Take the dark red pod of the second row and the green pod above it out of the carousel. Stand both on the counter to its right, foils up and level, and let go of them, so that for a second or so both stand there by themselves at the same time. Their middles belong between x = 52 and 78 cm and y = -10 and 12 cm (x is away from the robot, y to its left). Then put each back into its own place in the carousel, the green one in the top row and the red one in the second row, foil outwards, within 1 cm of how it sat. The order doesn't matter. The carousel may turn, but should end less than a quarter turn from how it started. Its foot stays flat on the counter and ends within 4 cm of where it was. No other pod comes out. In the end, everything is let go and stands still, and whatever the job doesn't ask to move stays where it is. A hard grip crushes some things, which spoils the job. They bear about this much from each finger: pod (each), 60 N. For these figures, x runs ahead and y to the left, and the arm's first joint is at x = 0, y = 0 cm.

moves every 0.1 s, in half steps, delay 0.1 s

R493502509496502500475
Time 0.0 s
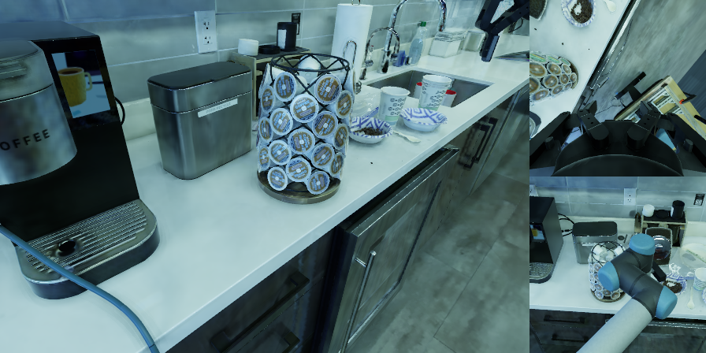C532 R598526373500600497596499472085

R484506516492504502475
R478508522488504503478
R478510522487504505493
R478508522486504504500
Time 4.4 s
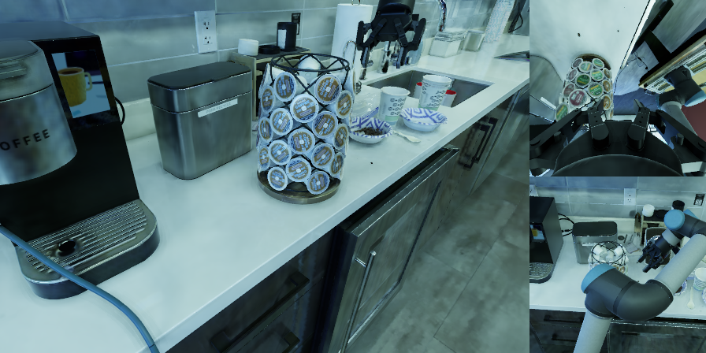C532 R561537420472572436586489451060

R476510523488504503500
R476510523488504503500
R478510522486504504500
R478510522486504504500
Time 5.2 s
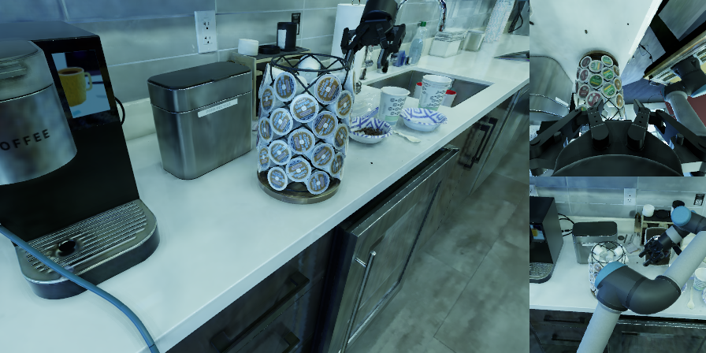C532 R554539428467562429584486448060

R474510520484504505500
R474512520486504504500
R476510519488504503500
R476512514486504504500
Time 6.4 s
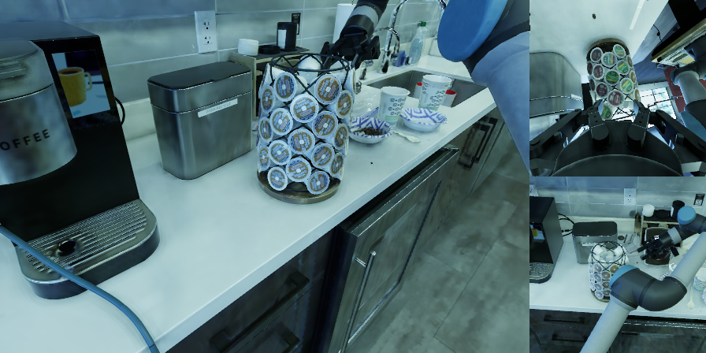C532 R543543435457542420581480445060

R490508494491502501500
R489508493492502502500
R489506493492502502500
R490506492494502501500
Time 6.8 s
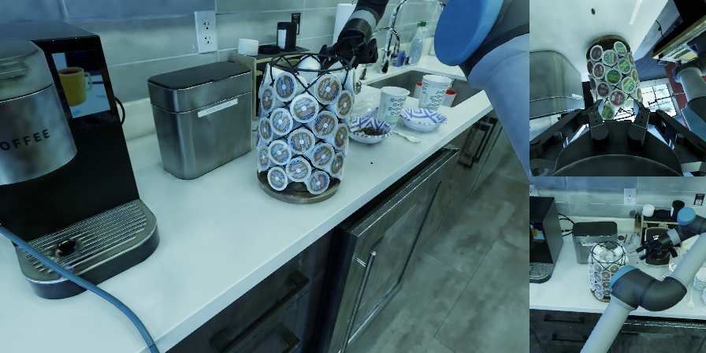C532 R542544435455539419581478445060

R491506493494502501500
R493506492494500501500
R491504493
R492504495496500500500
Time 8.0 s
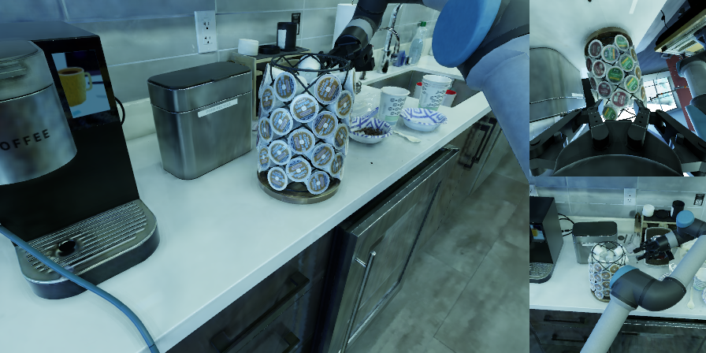C532 R539545433453532418580476445060

R494502494
R495502496496502500500
R496502498
hold
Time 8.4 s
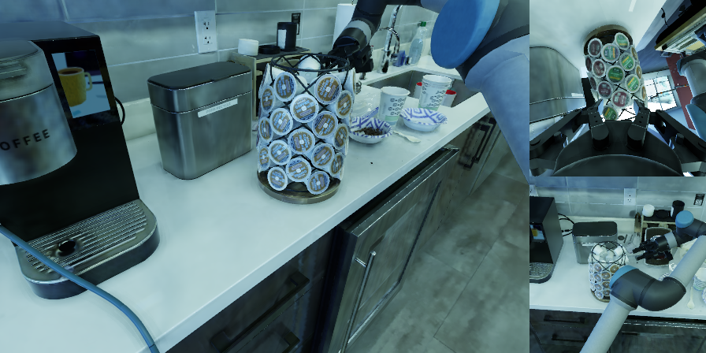C532 R538545432452531418580475445060

hold
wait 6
R498502492
R496502486
R496502481
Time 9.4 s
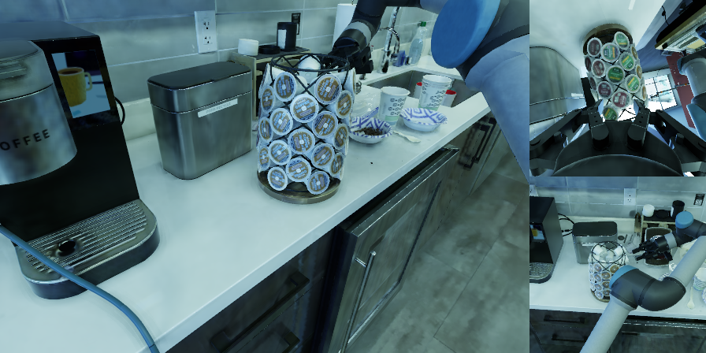C532 R538546431452530417579475445060

R495498484
R495498484
R495498487
R496498486
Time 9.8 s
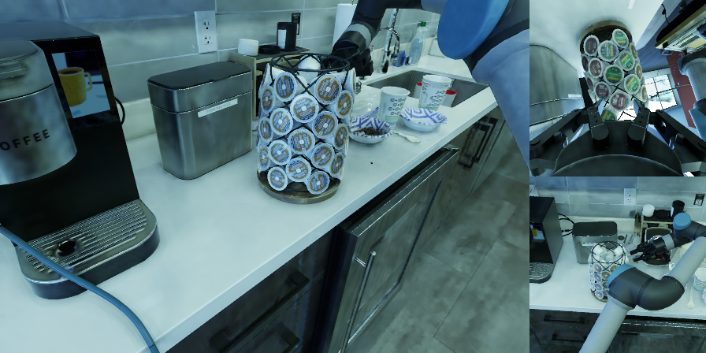C532 R537546429452530417579475445060

R496498489
R497496490
R496498493
R496498493
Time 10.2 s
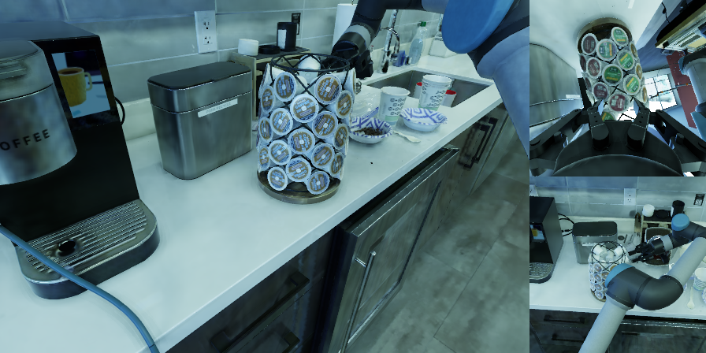C532 R536547427452530417580475445060

R496498493
R497496495
R497496495
R497498495
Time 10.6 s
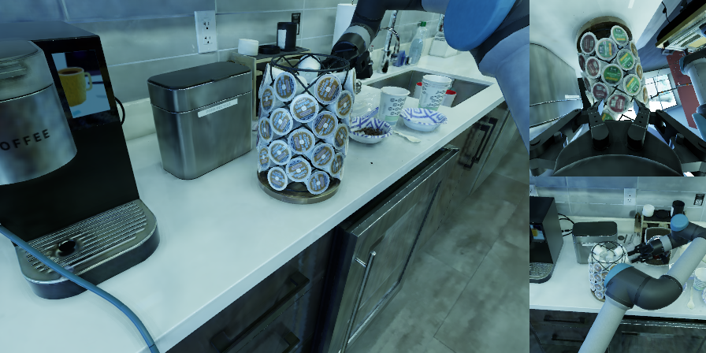C532 R536547426452530417579475445060

R497498495
R497498495
R497498495
R496498493
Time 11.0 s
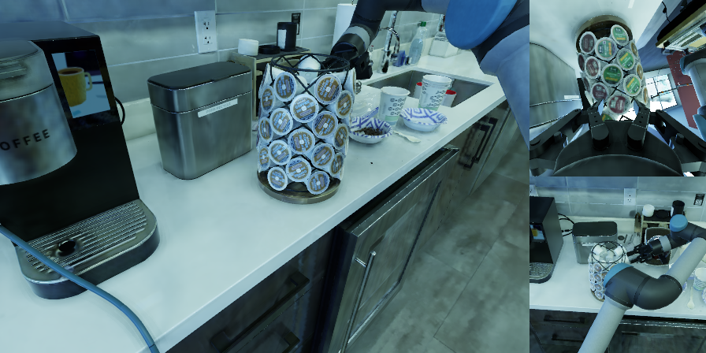C532 R535548425452530417580475445060

R497498495
R497496495
R497496495
R497496495
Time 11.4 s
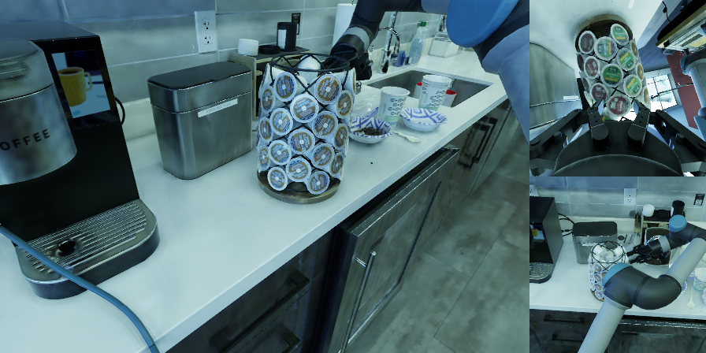C532 R535548424452530417579475445060

R498498497
hold
R499496498
R499496498
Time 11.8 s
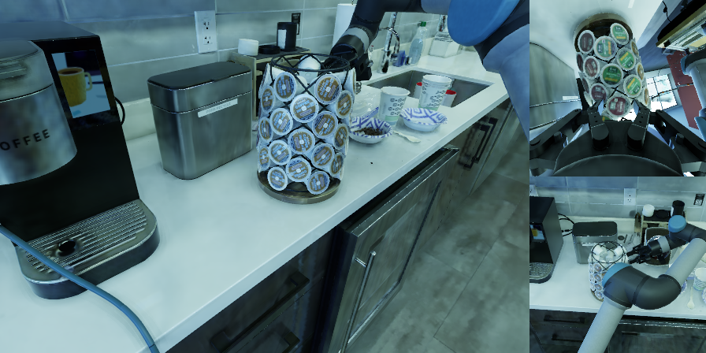C532 R535548424452530417579475445060

R499496498
hold
hold
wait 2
R500500500500500500460
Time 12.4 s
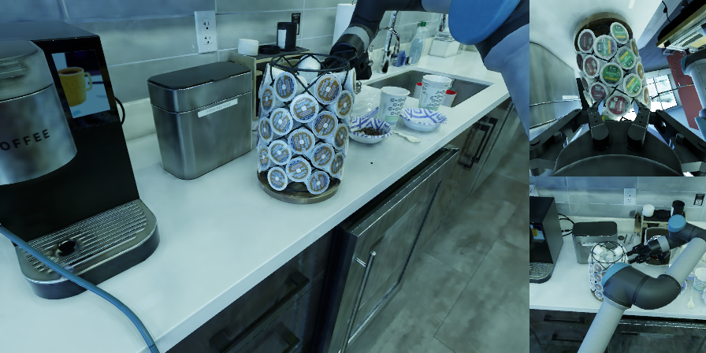C532 R535547423452530417579475445060

R500500500500500500460
R500500500500500500460
R500500500500500500460
R500500500500500500460
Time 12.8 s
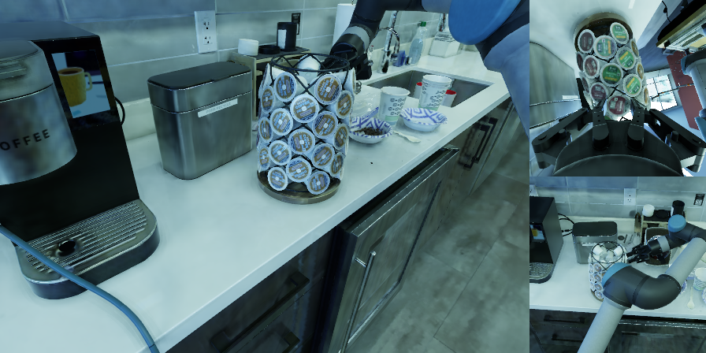C532 R535547423452530418579475445045

R500500500500500500460
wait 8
R503498505
R507496512
R511494519
R513494522
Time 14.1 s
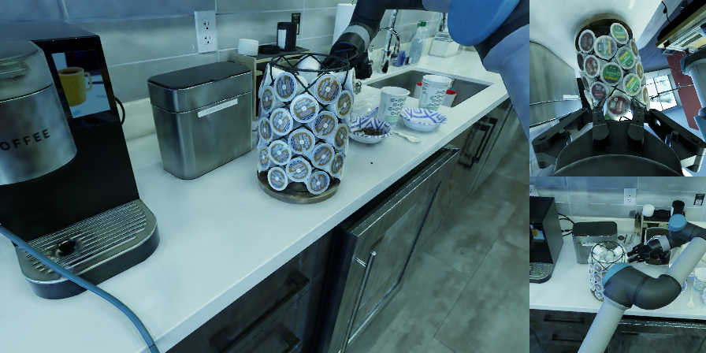C532 R535547425452530418579475445045

R512496516
R508500509498502501490
R507502500498506501490
R509502499498510501490
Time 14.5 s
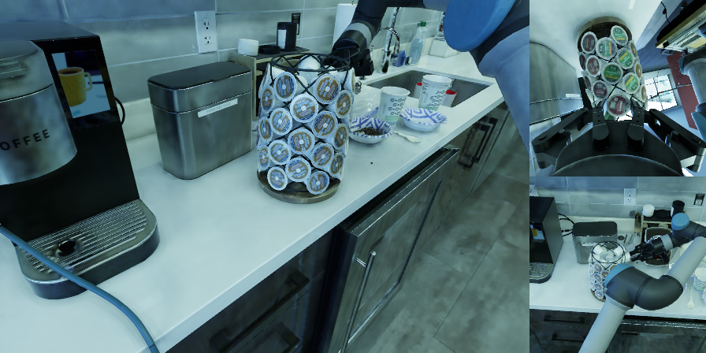C532 R536546427452530418579475444045

R513500495500512500490
R513500495500514500490
R514500492500514500490
R513500495500514500490
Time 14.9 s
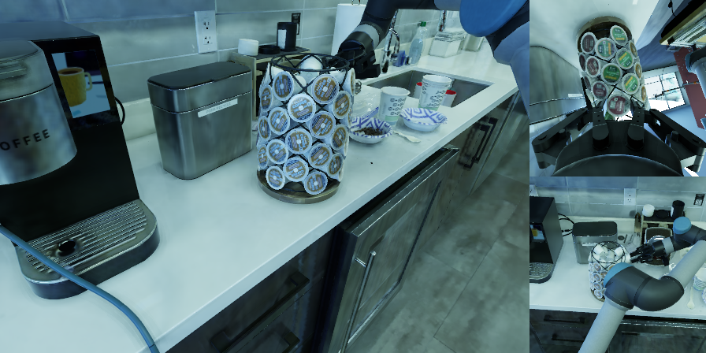C532 R538546425445530422574475438045

R512500493500514500490
R512500493500514500490
R512500493500516500490
R512500493500514500490
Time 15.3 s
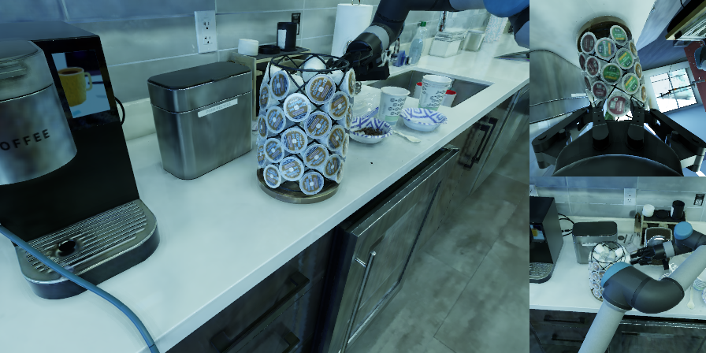C532 R540546424438530427568475432045

R512500493500516500490
R511500491500514500490
R511500491500516500490
R511498491502514499490
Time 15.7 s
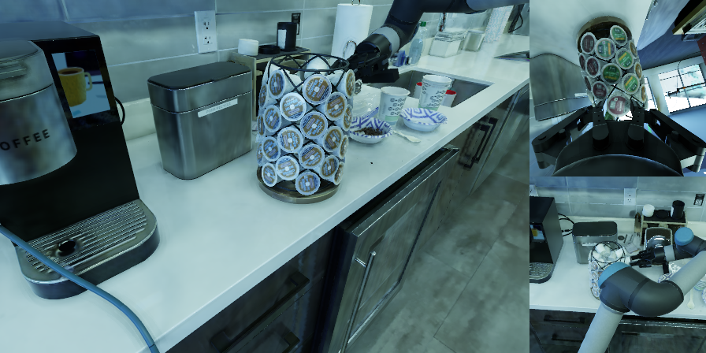C532 R542546422432530433562475426045

R511498491500514500490
R511500491500514500490
R509500492500514500490
R509500492500514500490
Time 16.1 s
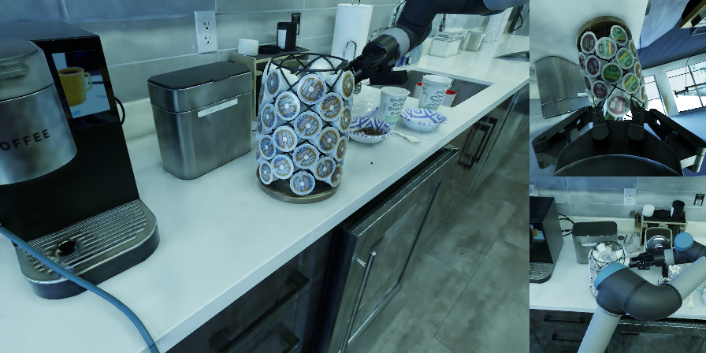C532 R543546420426530440555475420045

R509500492500514500490
R510500489500516500490
R510500489500516500490
R508500490500514500490
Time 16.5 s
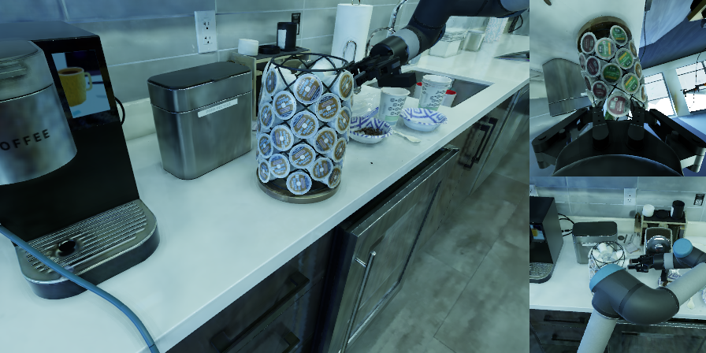C532 R545546418421530447547475416045

R508500490500514500490
R508500490500514500490
R508500490500516500490
R508500490500514500490
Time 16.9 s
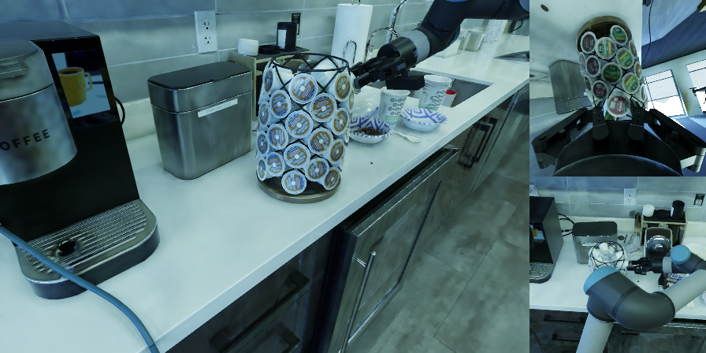C532 R546546416417530453541475412045

R507500489500514500490
R507500489500514500490
R507500491500512500490
R506500494500510500490
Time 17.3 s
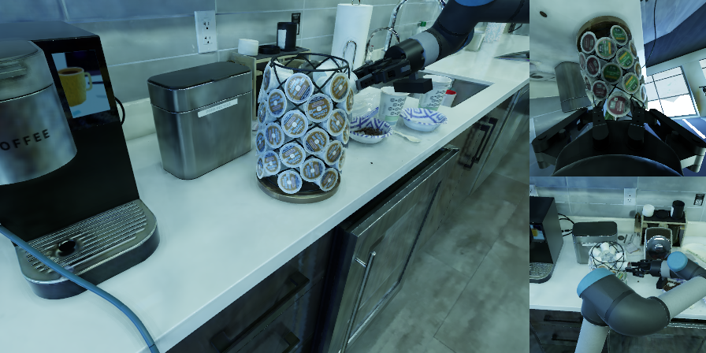C532 R547546414413530461532475409045

R511498503
R517496506
R526492513
R529492513
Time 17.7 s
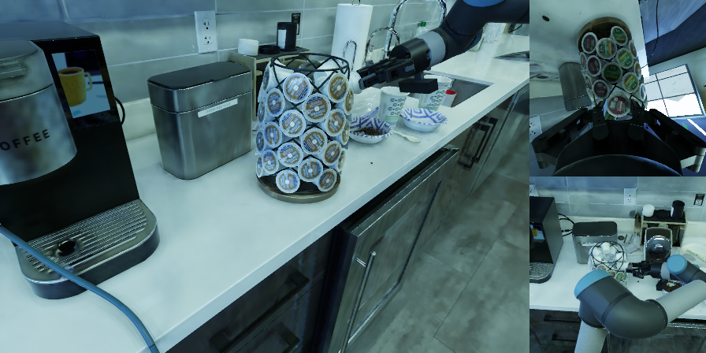C532 R549545414412530463530475408045

R524494514
R524500514505500488490
R527506514510500478490
R526504513510500478490
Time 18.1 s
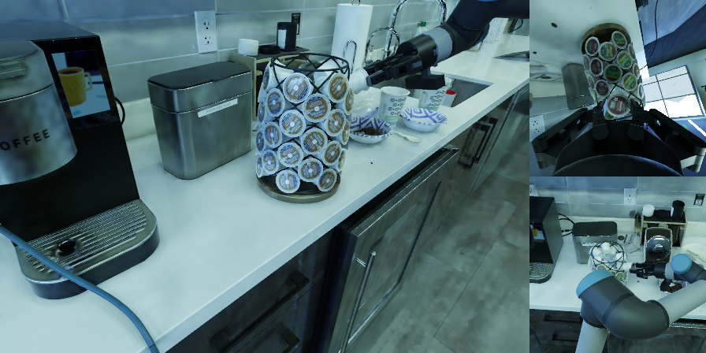C532 R553544416413534464529475408045

R522514510510500478490
R519522509509500476490
R518526508510500473490
R515526505509500476490
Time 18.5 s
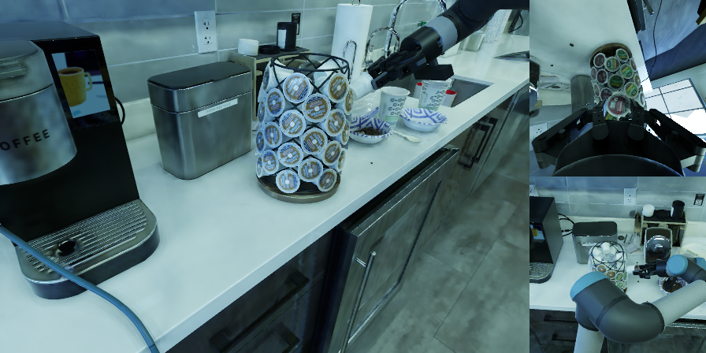C532 R557547418420551467525478406045

R514530504511500475490
R513534506511500475490
R509522504506500483490
R506522503507500484490
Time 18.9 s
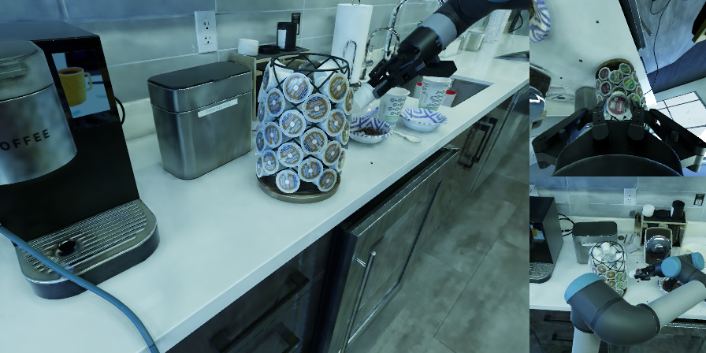C532 R559552419428562470522480405045

R507526500508500482490
R508536502511500475490
R508528502508500482490
R506526503508500482490
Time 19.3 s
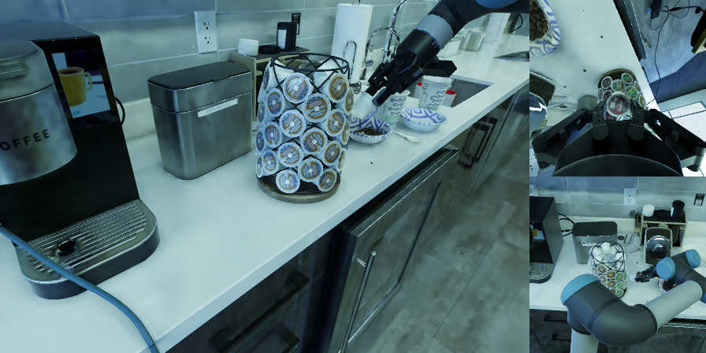C532 R560557419437573474520482404045

R506528503508500482490
R506534503509500476490
R505530501508500482490
R505530501508500482490
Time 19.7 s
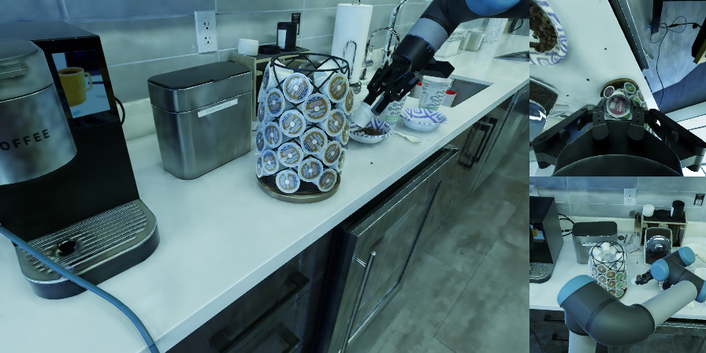C532 R562562420447582478518485403045

R505530501508500482490
R505534501508500479490
R505530501508500482490
R505530501507500480490
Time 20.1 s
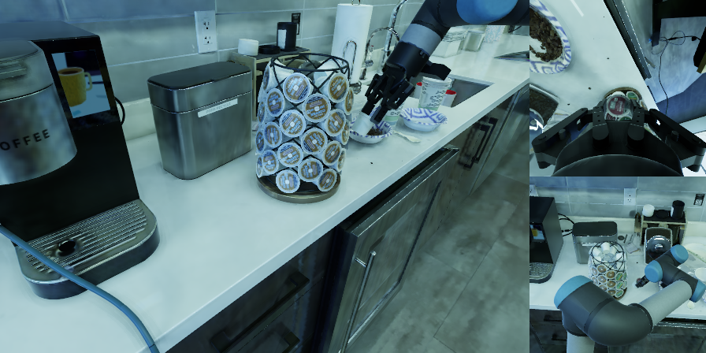C532 R562568420456588482516488402045

R505532501508500479490
R505536501509500476490
R505534501508500482490
R504532502508500482490
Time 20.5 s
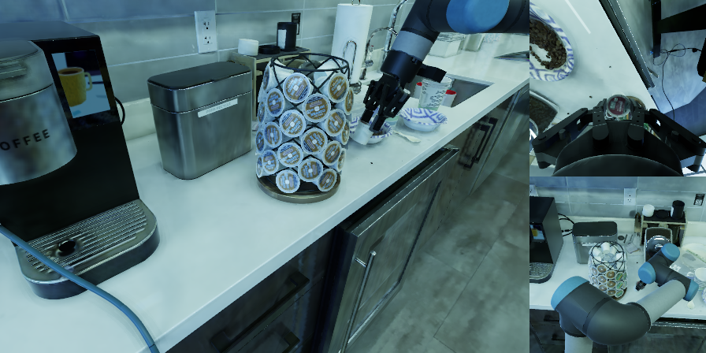C532 R563573420469594487515492401045

R503534501508500482490
R503536501508500479490
R504534500507500480490
R503522501502500487490
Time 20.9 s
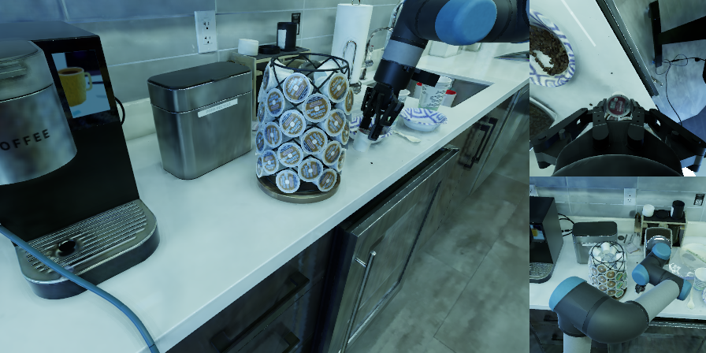C532 R564578420480598493514495401045

R503520501503500489490
R503522501503500489490
R504526502505500485490
R503524501504500486490
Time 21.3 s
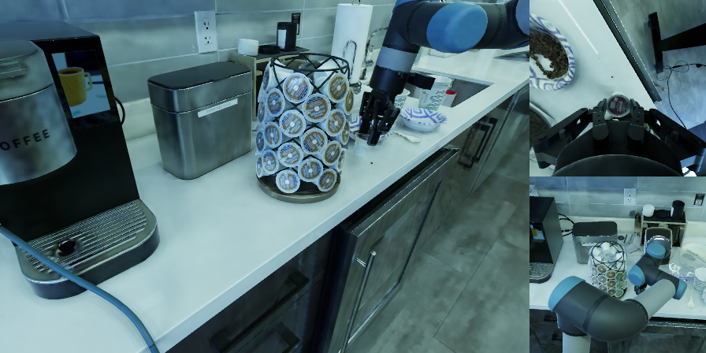C532 R564581420487599495514497401045

R503520501505500488490
R503520501503500489490
R503516501504500491490
R501516502501500495490
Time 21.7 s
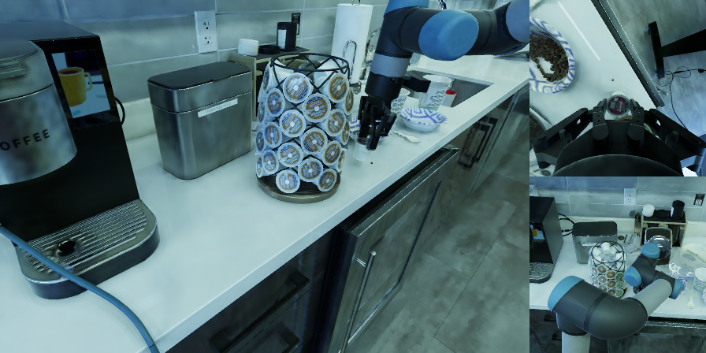C532 R564583420494600498513499401045

R501514502502500496490
R501514502
R501514502500500496490
R501514502
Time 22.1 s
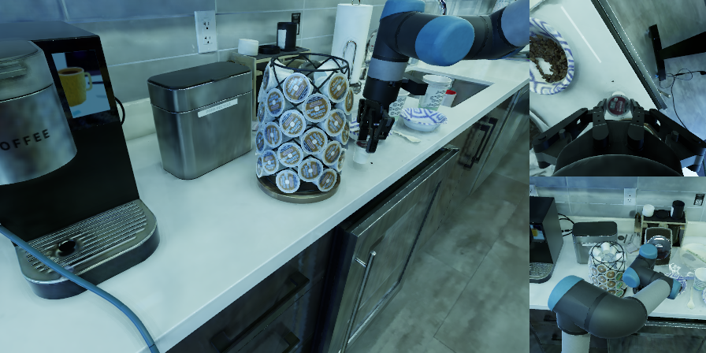C532 R564585420495600499513500401045

R501512502
R503510501501500497490
R503510501
R502512499
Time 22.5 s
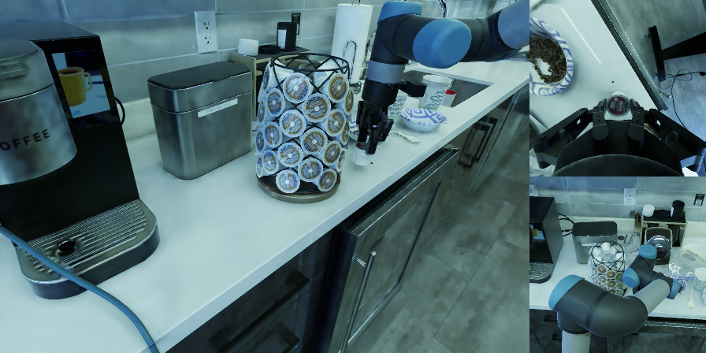C532 R564586420497600499513500401045

R500512500501500497490
R500512500
R501512502
R503512501
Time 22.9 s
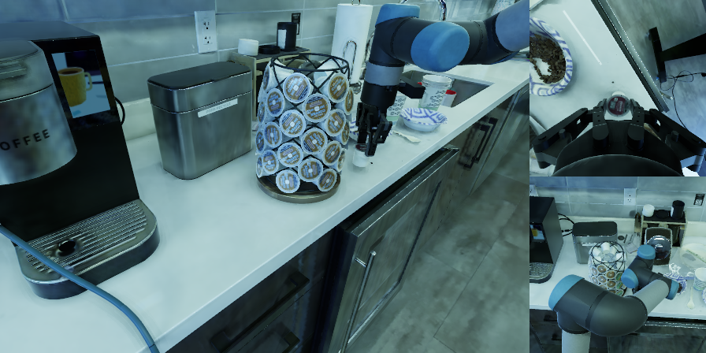C532 R564587420498600500513500401045

R503512501501500497490
R503512501
R503512501
R503510501
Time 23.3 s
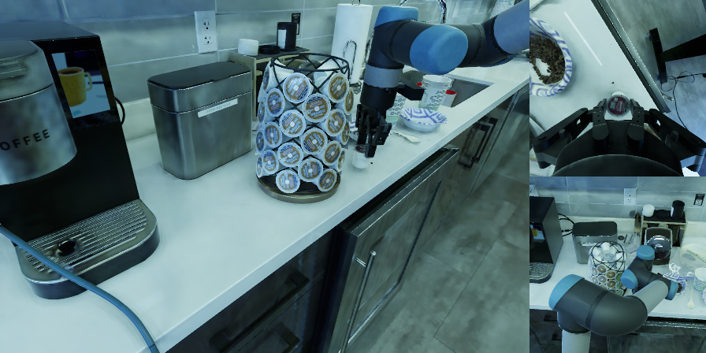C532 R564588420499600501514501401045

R502508499
R501506502
R501506502
R501504502
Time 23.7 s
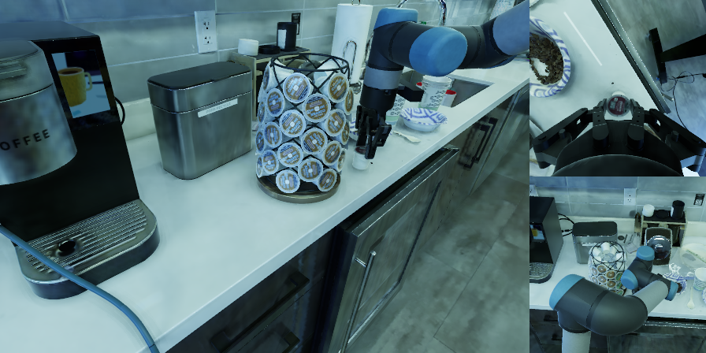C532 R564589420499600500514501401045

hold
hold
R500500500499500498515
R500500500499500498515
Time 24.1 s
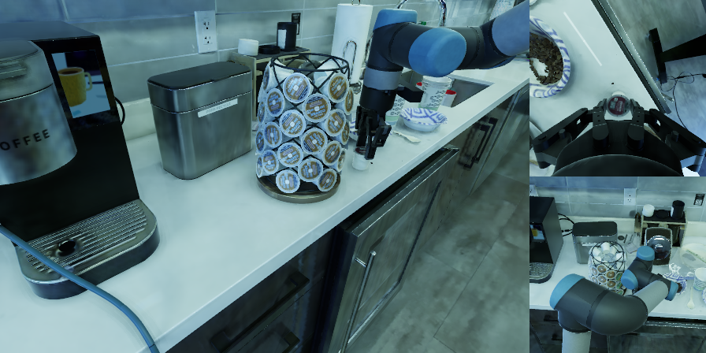C532 R564589420499600500514500401045

R500500500499500498515
R500500500500500500509
hold
hold
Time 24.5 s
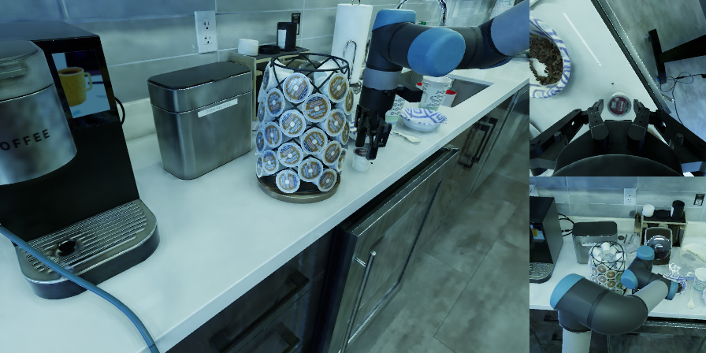C532 R565589420500600500514500401060

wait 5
R500488500499500503500
R500476500498500504500
R498466501497498506500
R498476501
R497474502494496510500
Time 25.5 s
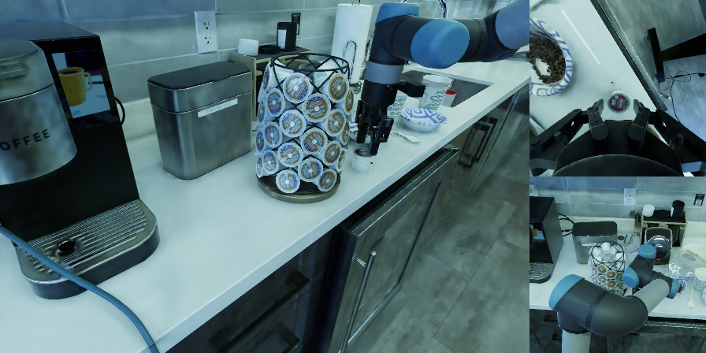C532 R564585420497600498514498401060

R495472503489496516500
R493462504485494523500
R495472503489496516500
R495472503490496515500
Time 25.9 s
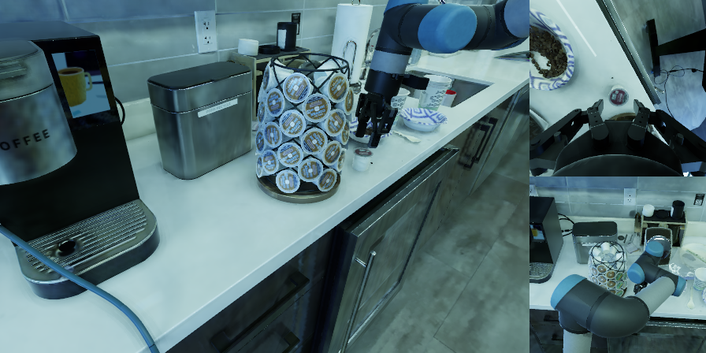C532 R563580421487599490518493402060

R493472504490496515500
R491466505487494522500
R491472505490494518500
R491472505489496516500
